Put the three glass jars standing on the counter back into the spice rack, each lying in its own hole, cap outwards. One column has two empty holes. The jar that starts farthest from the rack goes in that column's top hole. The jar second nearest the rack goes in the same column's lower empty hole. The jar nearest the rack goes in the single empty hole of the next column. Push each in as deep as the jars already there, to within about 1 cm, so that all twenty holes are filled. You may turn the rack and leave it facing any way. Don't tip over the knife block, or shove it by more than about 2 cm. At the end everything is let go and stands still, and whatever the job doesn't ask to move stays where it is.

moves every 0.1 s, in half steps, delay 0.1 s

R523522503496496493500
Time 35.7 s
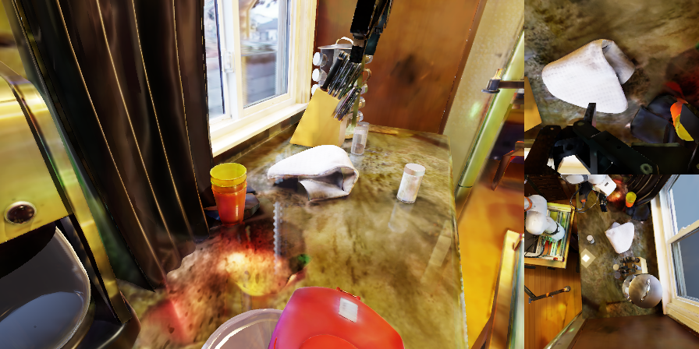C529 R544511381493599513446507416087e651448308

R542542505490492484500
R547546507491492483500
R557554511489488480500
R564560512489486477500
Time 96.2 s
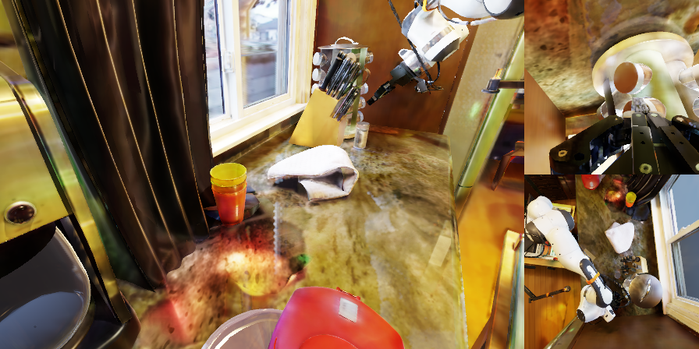C529 R603561513441576526444484419000e622476383

R482506507494502494500
R487502499496502496500
R490502493496502496500
R490502487496504496500
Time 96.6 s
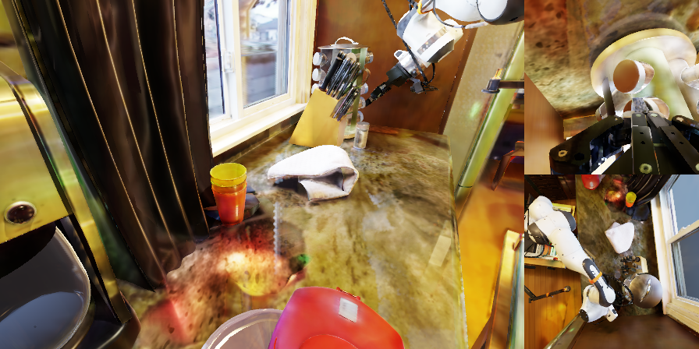C529 R601562514441576525444484419000e621478384

R490502482496504496500
R490500476497504494500
R487498473499504496500
R484496470
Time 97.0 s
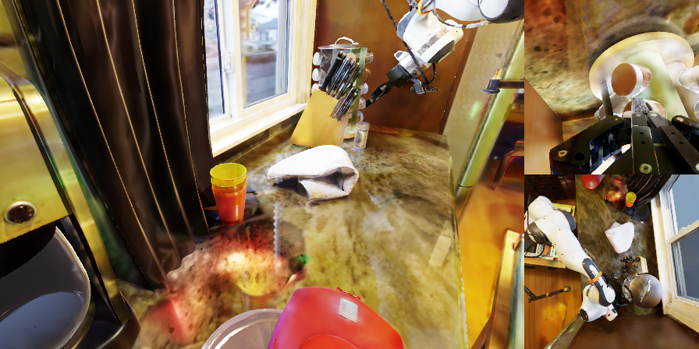C529 R602562512441577525443483419000e621477383

R483496469
R483496469
R481496470
R480496469
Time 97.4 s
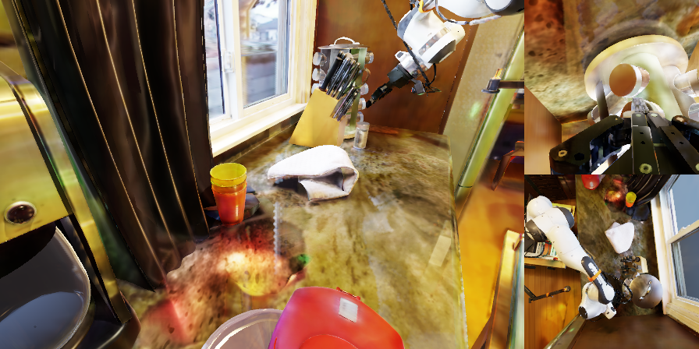C529 R601562509441577525442482420000e621474380

R479494470
R477494469
R474494469
R472494469
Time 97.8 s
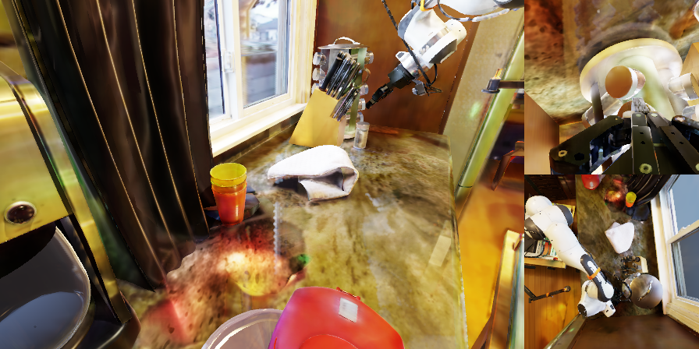C529 R600562506442577526442482420000e621472378

R472494472
R472494475
R470496476
R469496478
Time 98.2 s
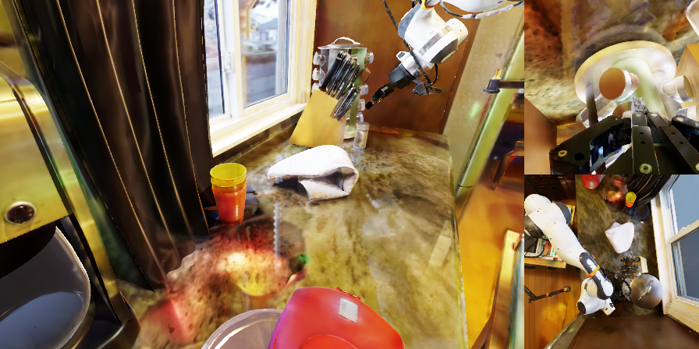C529 R600562504442577526442483421000e621470376

R469496478
R466496478
R469496480
R472496486
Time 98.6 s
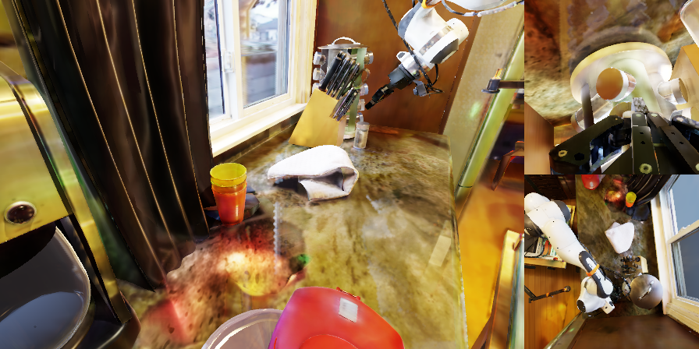C529 R599562502442577526442483421000e620469375

R473496490
R476496493
R477496494
R479496496
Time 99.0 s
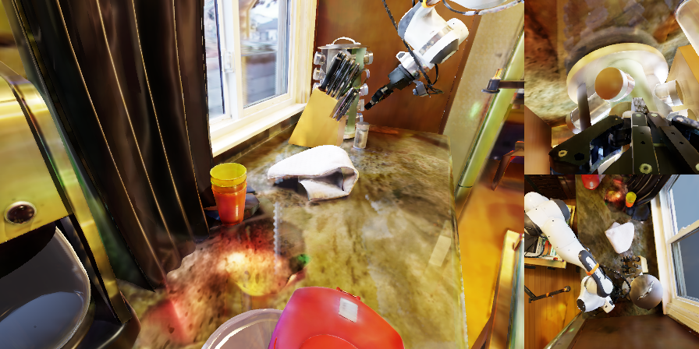C529 R598562501442577525442483420000e620468374

R479496499
R482496499
R486496503
R494496506
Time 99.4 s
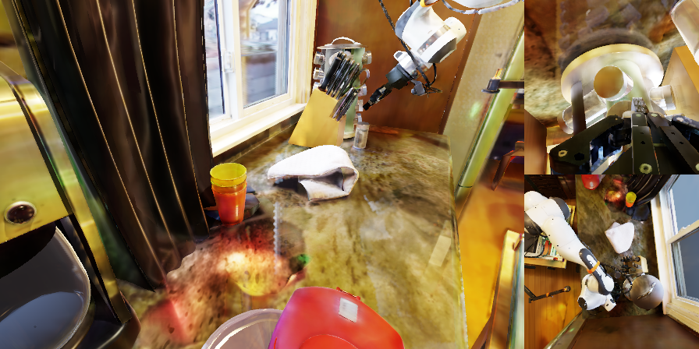C529 R595562499442578524443483419000e620468373

R501496510
R503496511
R503496511
R504498510
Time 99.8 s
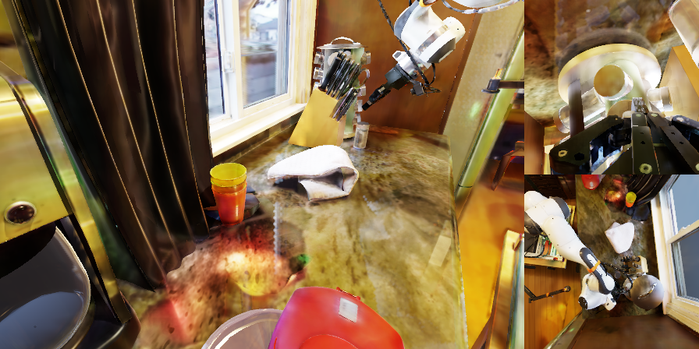C529 R595562500443578525443484419000e619467373

R501498507
R500498506
R500498506
R499498504
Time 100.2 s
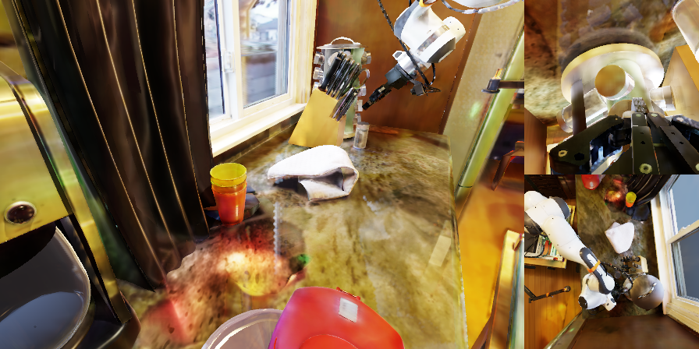C529 R596562500443578526443484420000e619467373

R499498504
R499498504
R499498504
R499498504
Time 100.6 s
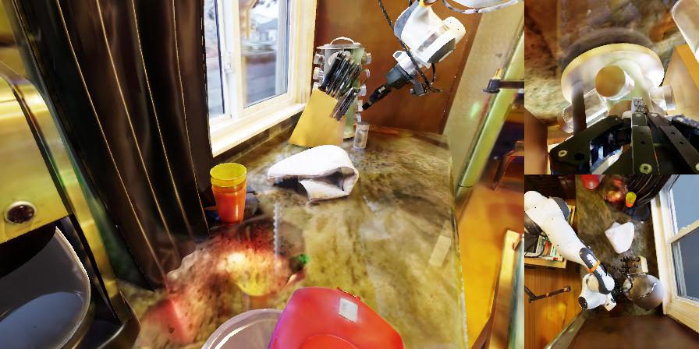C529 R596562500443578526442484420000e620467373

R499498504
R499498504
hold
hold
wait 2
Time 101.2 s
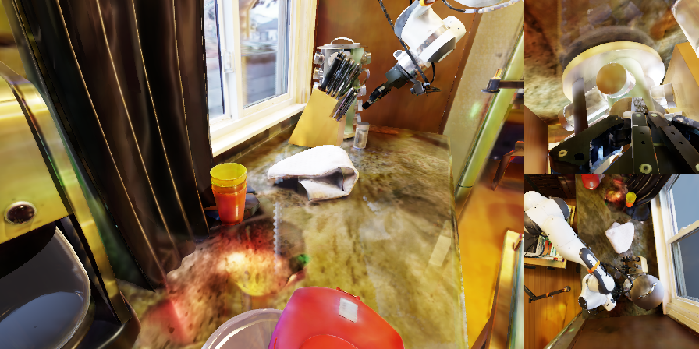C529 R596561501443578526442484420000e620467373

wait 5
R523492491
R547480481
R559474471489508500514
R569472459479518502506
R555480453469528503511
R538488450463532503500
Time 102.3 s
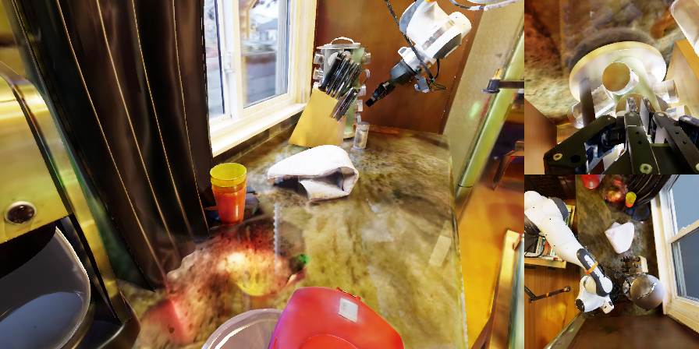C529 R601557501443578526436478426007e621466373

R522500449460536503513
R517508449459536502507
R517510449458538500512
R518508450458538500506
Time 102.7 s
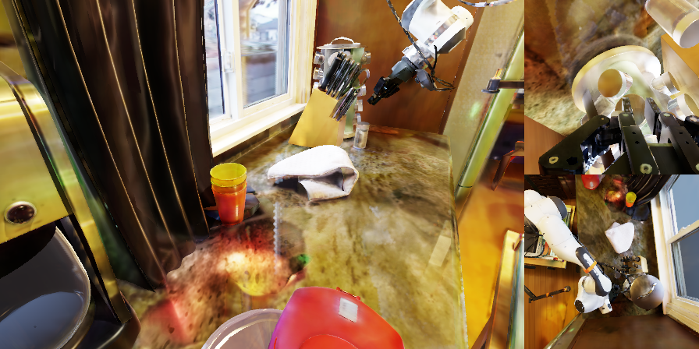C529 R600557498445581521425463445022e621465372

R521506453458540500511
R521504456458540500506
R521504456458540500511
R521504459459540502506
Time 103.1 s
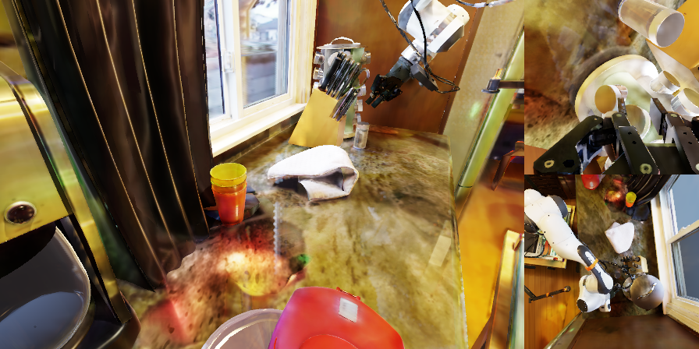C529 R599558495447583516417453470033e620465371

R521504459459540502510
R521506462459540499505
R521506462459538499509
R521508465458538497500
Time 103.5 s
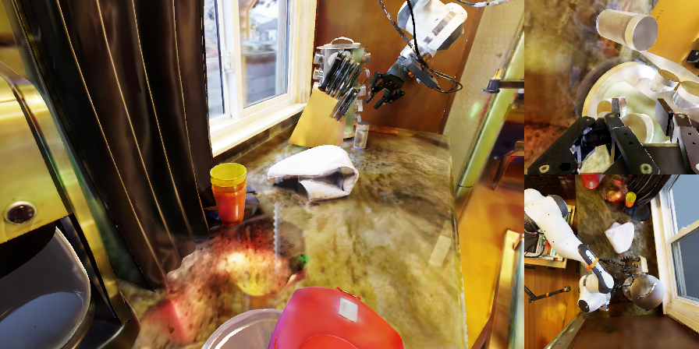C529 R598557492446584511416446497043e620465371

R521510465458540497507
R524512467458540497500
R522514469459540496506
R522514469459540496500
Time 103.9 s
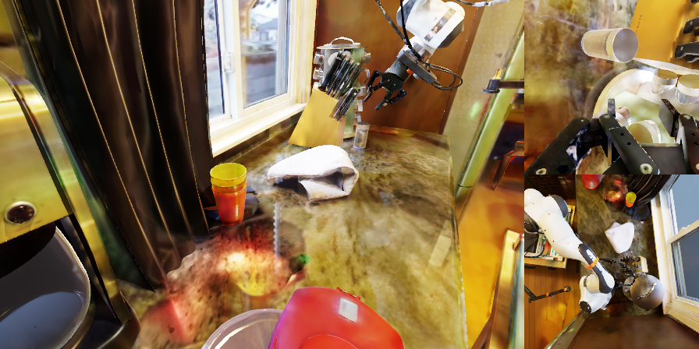C529 R597557489446584505419446524051e619466371

R522514469459540496506
R521512467459540496500
R522512469459540496506
R522512469459540496500
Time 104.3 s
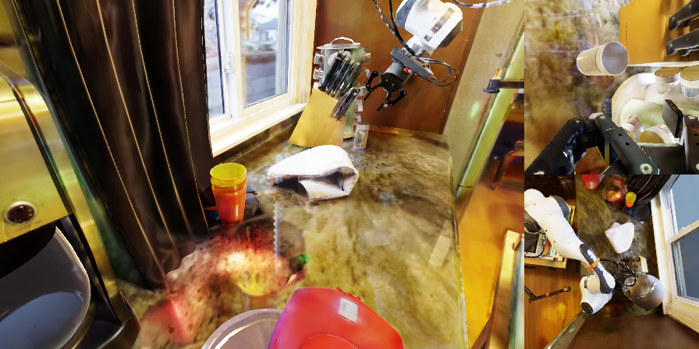C529 R595558487445583500428452550057e619466372

R522512469458542495505
R521512467458542495500
R521510467459542496500
R521510467459542496500
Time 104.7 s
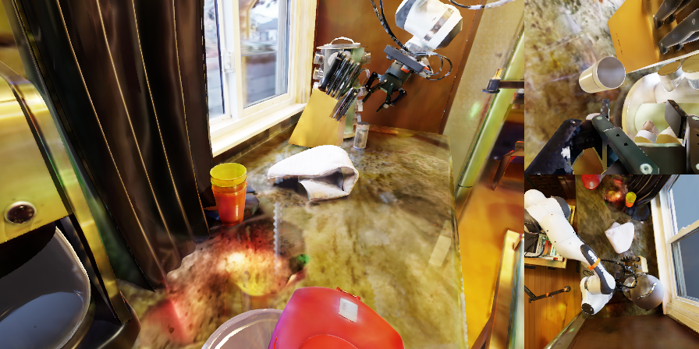C529 R594558484444583496441464572062e618467372

R521510467459542496500
R518510467459542496500
R517508469459542499500
R514508469459542499500
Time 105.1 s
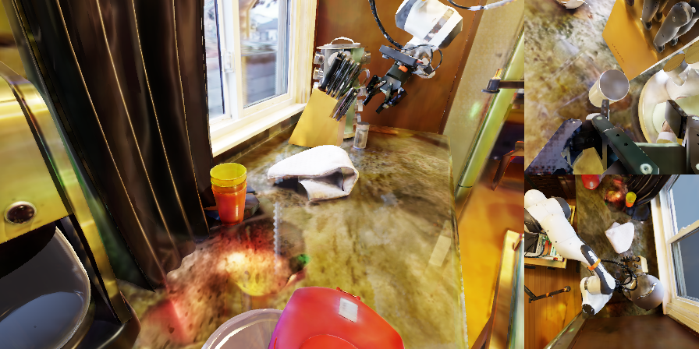C529 R594559482443582492458479588062e618467373

R514508469459542499500
R513506470460544500500
R514506477472532500500
R517504480482520499500
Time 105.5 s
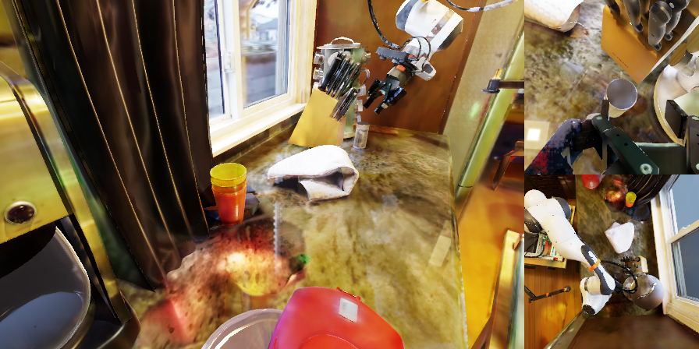C529 R593559479441580489476496597062e618468373

R518504482489510500500
R518504482492506500500
R520504483494504500500
R518504484
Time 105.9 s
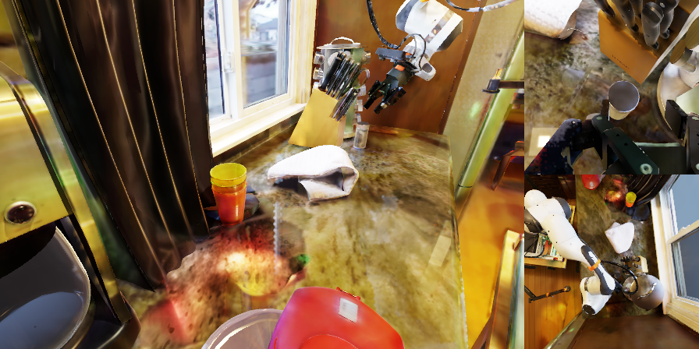C529 R593559479441580489479499598062e618468373

R515504487
R510504487
R504504490
R500502492
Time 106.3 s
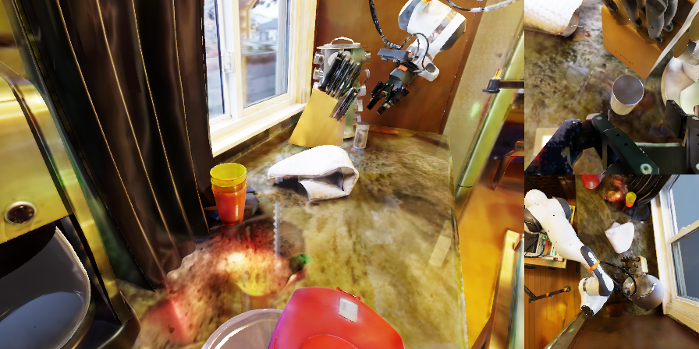C529 R596560478441580488481501598062e617468373

R497498494
R497496497
R499496499
R500494500
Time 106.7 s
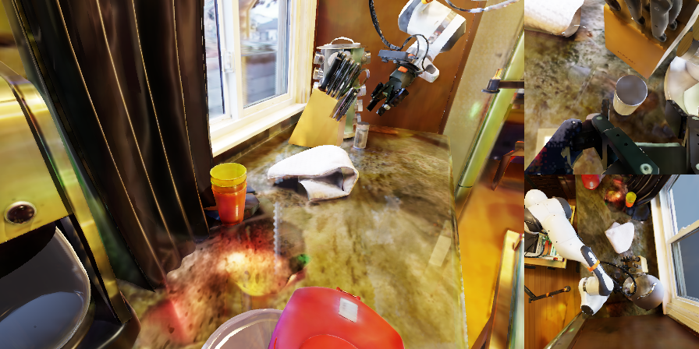C529 R595561477441580488481501598062e617468373

R500494500
R500496500
hold
hold
hold
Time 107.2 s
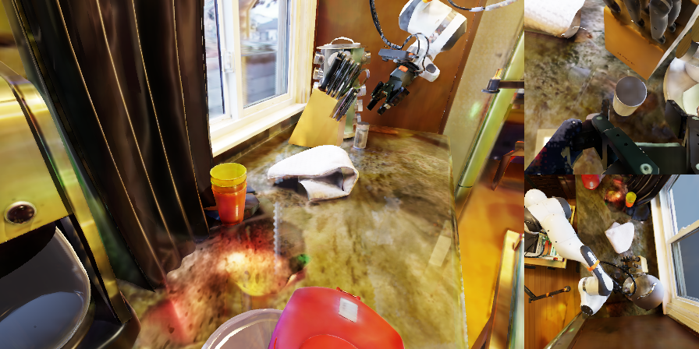C529 R595560477441580488481501598062e617467372

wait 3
R489518500
R475534497
R463550495
R460554495
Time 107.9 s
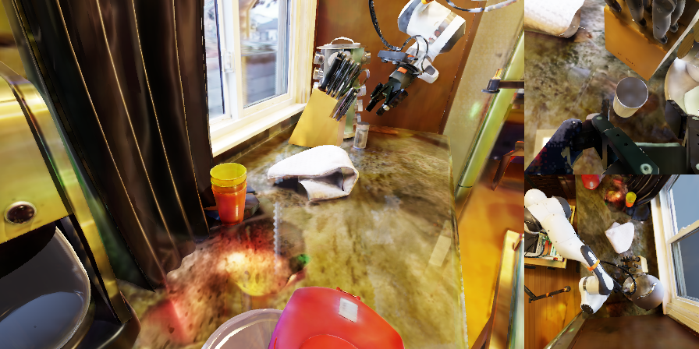C529 R593563476441580488481500598062e617467372

R466552497
R475548500
R482542504
R487538507
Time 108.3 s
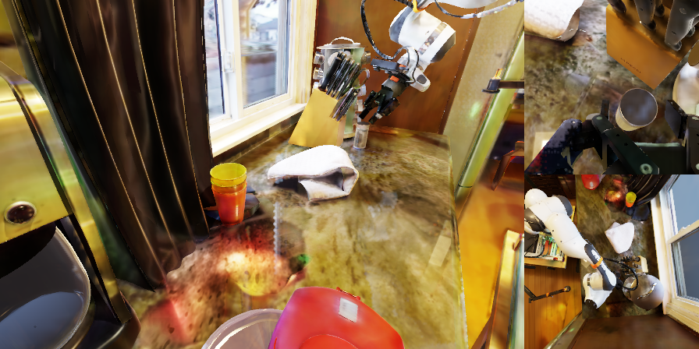C529 R588569475441580488481500598062e615468372

R492530509
R494528509
R497528508
R497530508
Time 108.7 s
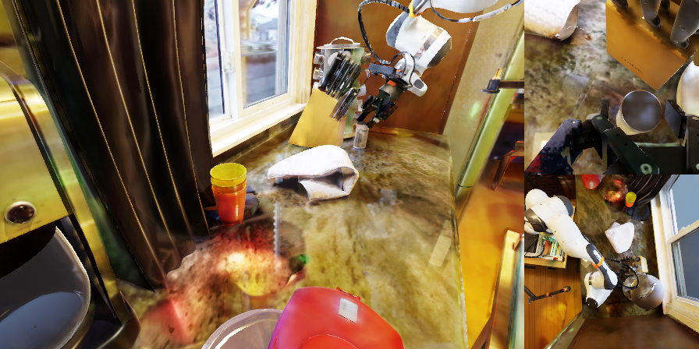C529 R587571474441580488481500598062e614469373

R497526508
R497524508
R499522510
R500520508500500500495
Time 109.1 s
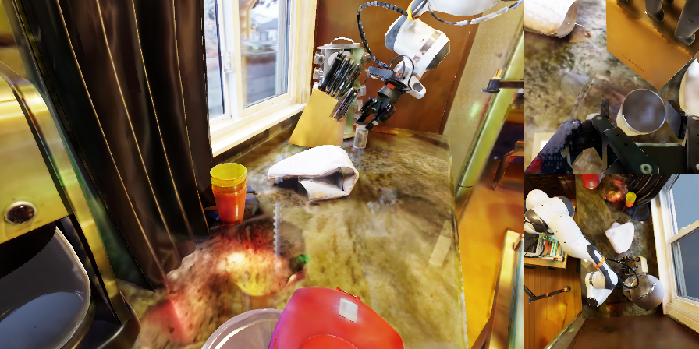C529 R587573474441580488481500598062e614470373

R500518508500500500495
R500516508500500500490
R501514510501500499495
R500512511501500499495
